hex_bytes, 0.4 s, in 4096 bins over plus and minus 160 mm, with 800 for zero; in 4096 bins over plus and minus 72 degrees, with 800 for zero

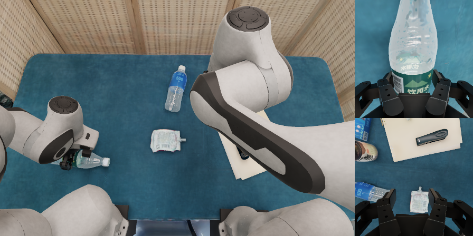R 123 612 288, 1 100 0, 10 0 -100, 55. L -377 843 162, -28 93 -25, -7 -28 -96, 60. Camera 881, 2 93 36, 100 -2 0

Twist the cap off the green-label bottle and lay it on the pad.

7608097D68008008005BA79A7E96B37FC804800C52
